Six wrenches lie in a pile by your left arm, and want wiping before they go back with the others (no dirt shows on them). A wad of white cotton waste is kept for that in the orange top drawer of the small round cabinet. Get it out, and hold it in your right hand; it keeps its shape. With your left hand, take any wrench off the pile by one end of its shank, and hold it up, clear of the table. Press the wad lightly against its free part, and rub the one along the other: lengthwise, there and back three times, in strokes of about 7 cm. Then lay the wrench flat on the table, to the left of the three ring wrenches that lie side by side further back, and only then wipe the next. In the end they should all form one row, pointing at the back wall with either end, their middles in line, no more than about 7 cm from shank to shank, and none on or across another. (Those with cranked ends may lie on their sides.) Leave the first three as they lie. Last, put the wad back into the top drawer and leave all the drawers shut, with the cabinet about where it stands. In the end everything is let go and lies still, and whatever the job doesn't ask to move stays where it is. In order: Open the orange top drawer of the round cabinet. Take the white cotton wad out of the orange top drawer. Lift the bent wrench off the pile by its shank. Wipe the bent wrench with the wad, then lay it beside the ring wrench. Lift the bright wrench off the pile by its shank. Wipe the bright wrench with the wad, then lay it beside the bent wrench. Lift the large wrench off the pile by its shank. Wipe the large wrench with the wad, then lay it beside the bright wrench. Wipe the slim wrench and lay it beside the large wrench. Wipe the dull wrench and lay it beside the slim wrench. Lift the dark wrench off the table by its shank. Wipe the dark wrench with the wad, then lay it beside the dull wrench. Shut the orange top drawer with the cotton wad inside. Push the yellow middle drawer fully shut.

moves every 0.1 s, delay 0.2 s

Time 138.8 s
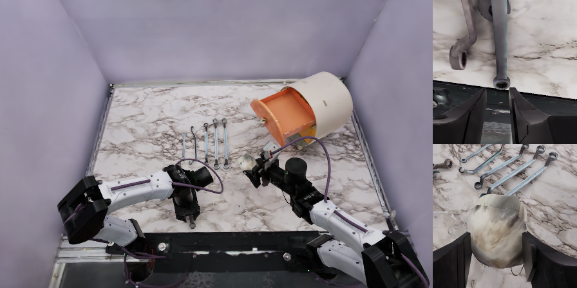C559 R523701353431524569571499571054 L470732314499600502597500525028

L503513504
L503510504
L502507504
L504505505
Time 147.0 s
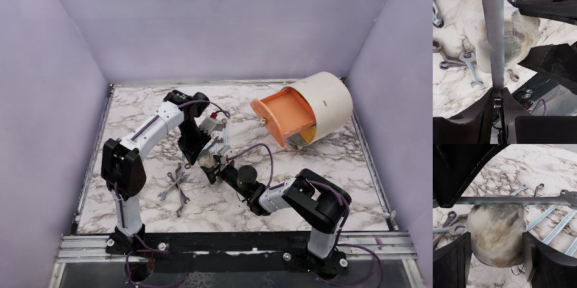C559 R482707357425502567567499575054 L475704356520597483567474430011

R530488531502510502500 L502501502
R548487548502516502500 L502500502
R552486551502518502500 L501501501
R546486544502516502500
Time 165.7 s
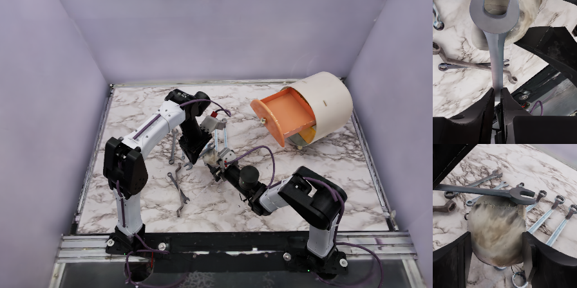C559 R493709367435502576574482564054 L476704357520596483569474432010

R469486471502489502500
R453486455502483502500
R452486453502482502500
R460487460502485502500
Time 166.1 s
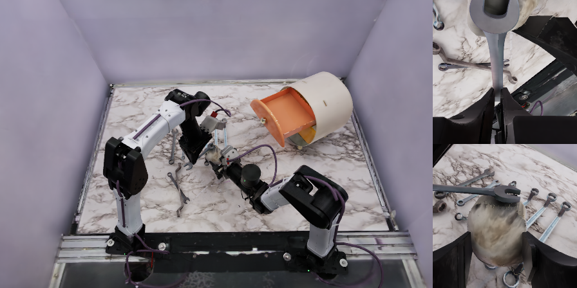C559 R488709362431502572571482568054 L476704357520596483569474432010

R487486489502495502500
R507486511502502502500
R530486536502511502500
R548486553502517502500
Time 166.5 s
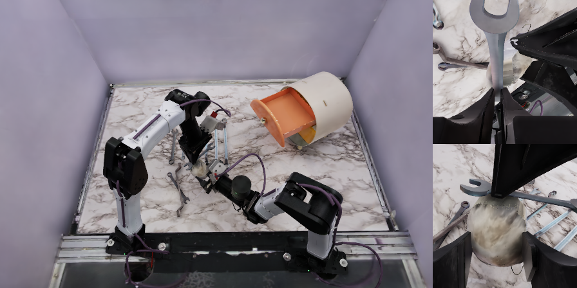C559 R480709352423502564563482576054 L476704357520596483569474432010

R550486553502517502500
R543486545502515502500
R522499522502508502500
R506513507502502502500
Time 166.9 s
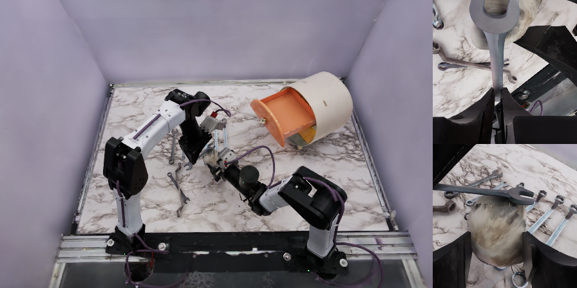C559 R493709367435502576574482564054 L476704357520596483569474432010

R499512501
R500511500
hold
R501490500503500502500
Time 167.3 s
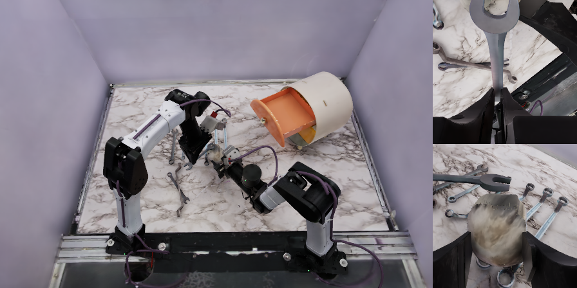C559 R495715369436503577576482563054 L476704357520596483569474432010

R501493500
R502495500
R502496500
R501497499
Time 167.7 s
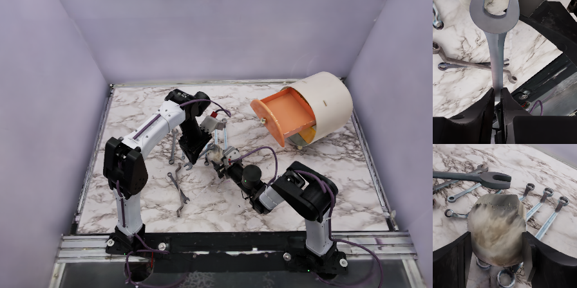C559 R494713369436500577576482563054 L476704357520596483569474432010

R501497499
R500496500
R500496500
R500496500
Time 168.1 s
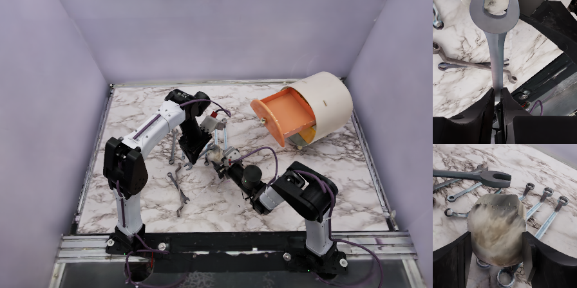C559 R495713369436500577576482562054 L476704357520596483569474432010

R500496500
R500496500
R500498500
hold
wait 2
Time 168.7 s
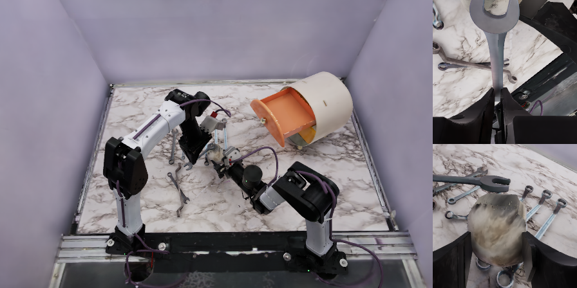C559 R495712369436499577576482562054 L476704357520596483569474432010

R507502498 L494503505501497501491
R513502497 L489506511503493501491
R530499489497499500500 L473515525505483503491
R544492485495499500500 L459523536507473505491
R553479475489497500500 L446528546509465508491
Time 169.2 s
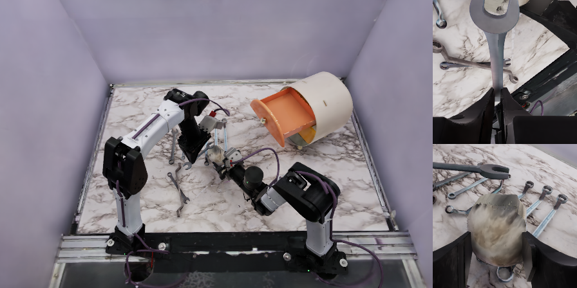C559 R498714367436502577576481563054 L473705359520597485571475435010

R552472468482494500500 L440528552510460510491
R542478465477492499500 L440528554511458511491
R534495465473491496500 L441530553509458512491
R522525469470491492500 L448534547506462512491
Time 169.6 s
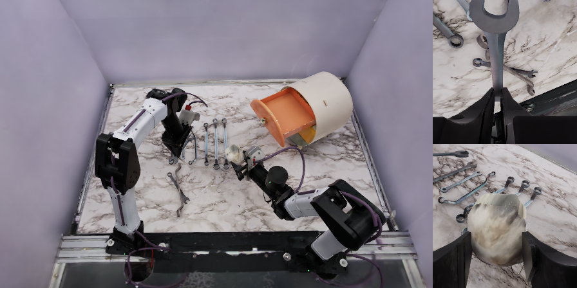C559 R516695361437498577577485563054 L454712372515599497592485463010

R513542475469492490500 L454535542504465511491
R505538484475494493500 L471536532502475509491
R500525491483496496500 L484536527502483506491
R498513497489498499500 L494532520502490503491
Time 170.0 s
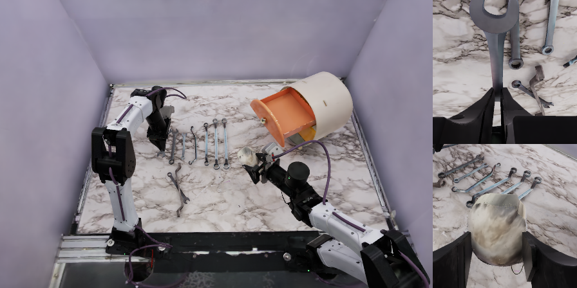C559 R523698354432516572572493569054 L439724383505600499600495495010

R498505500493499500500 L499530514503494502491
R498501503495499501500 L499520509503496501491
R498499503496500501500 L498514504502496502491
R498498504497500501500 L498511500501496502491
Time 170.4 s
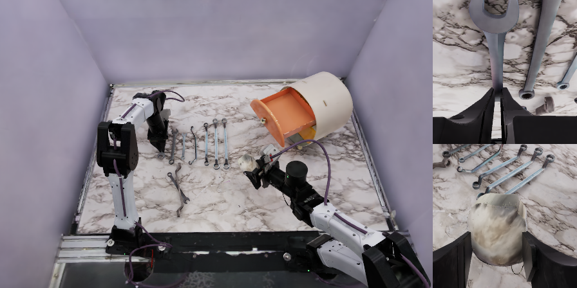C559 R523702352432523569571496571054 L438733387503600500600497500010

R499502502 L498509498500496502491
R499505501 L498509498499497502491
R500505500 L498507498500497501491
L498507498500497501491
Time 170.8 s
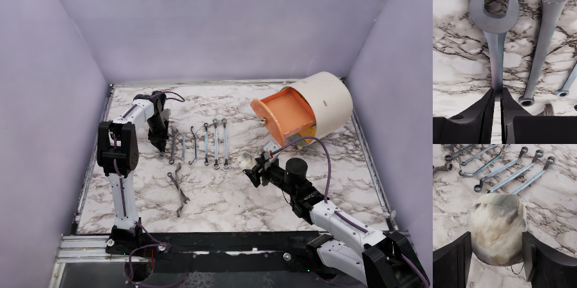C559 R522701353431523569570499571054 L438734387502600500600498501010

L498506499500497501491
R500498501 L498504499500497501491
R500498501 L498502500
R500498501 L498502500
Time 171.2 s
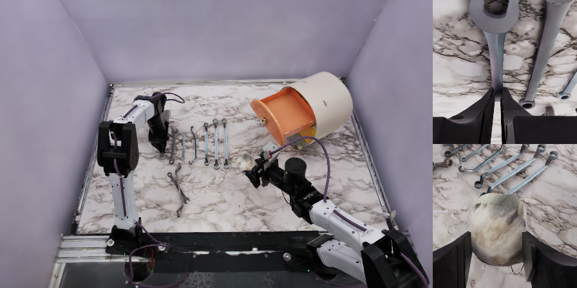C559 R522702353431524568570499571054 L438735387502600500600498502010

R500498501
hold
hold
hold
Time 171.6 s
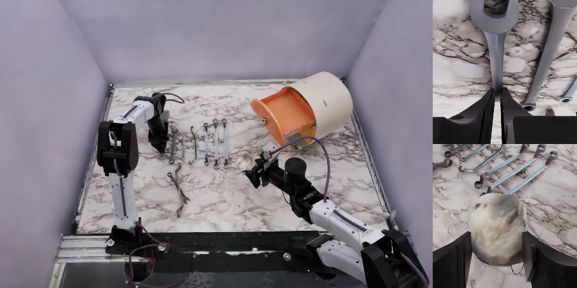C559 R522702353431524568570499571054 L437735387501600500600499504010

hold
L501499500500501500514
L501499500500501500513
L500499500500501500512
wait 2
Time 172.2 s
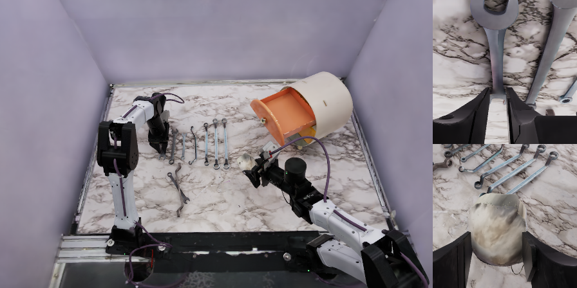C559 R522702353431524569570499571054 L437735387501600500600499504022

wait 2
L501492501
L501484500
L502467497
L503450495501500500500
L510448481501498500500
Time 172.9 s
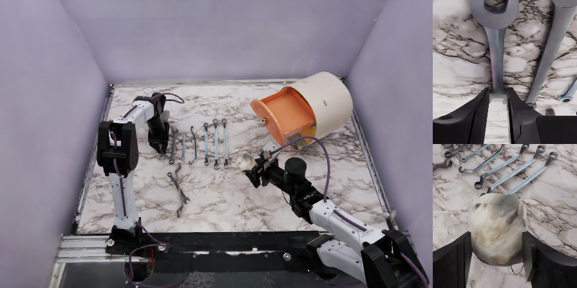C559 R522702353431524569570499571054 L437735386501600499600499504022

L516451466502496500500
L526465443501493500500
L533480426499491500500
L538492419498490500500
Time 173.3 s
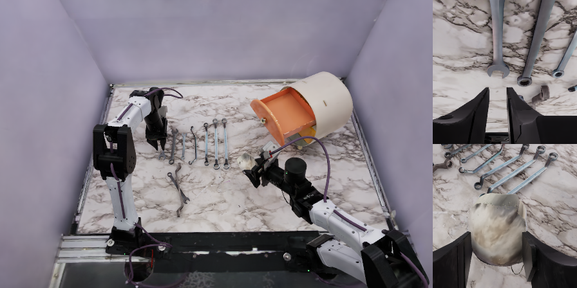C559 R522702353431524569570499571054 L439723380501600501600499506022

L538497424500488499500
L538498429502486499500
L537498431503485499500
L534498440503485499500
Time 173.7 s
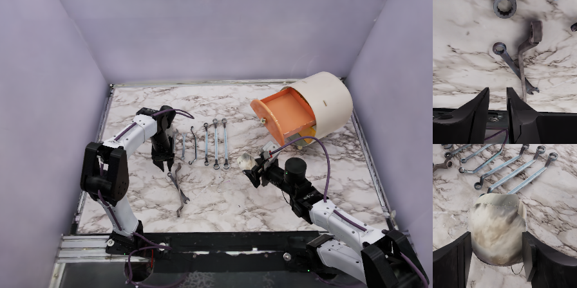C559 R522702353431524569570499571054 L449722353500600496599501512022

L530499448502485498500
L522500463501487499500
L516501472500488499500
L511500484500491499500
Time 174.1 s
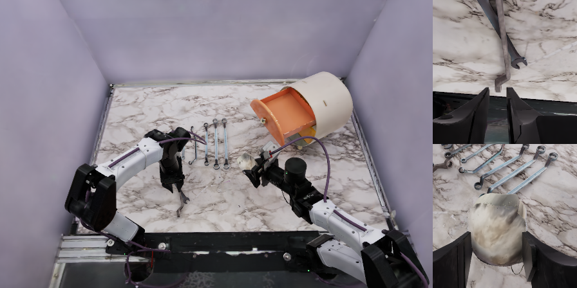C559 R522702353431524569570499571054 L458721335500600498598500519022

L507500491500494499500
L504499496501496499500
L503499496
L503499496
